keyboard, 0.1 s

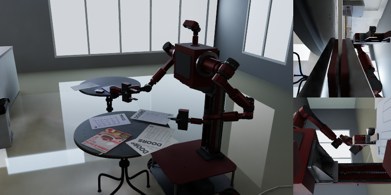R -88 709 1997, 74 0 -67, 0 100 0, 67. L 179 851 1860, -96 0 26, 0 -100 -1, 2. Camera 873, 0 34 94, 100 0 0

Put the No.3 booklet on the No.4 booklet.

R> x1 L> a1 r21 s14 e4 x2
